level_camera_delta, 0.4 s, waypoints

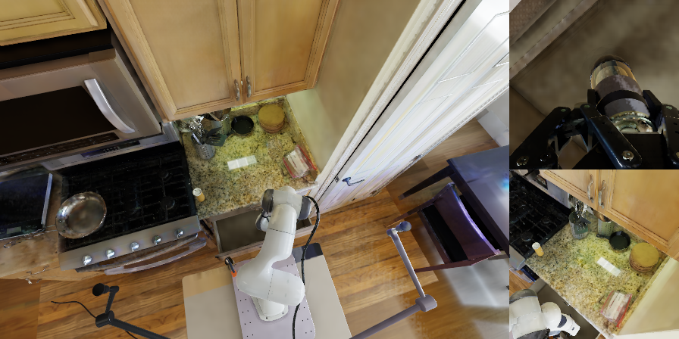R 178 1674 416, 6 100 7, -91 2 40, 54. Camera 1400, 0 90 44, 100 0 0

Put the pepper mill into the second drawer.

R493527503502499502461
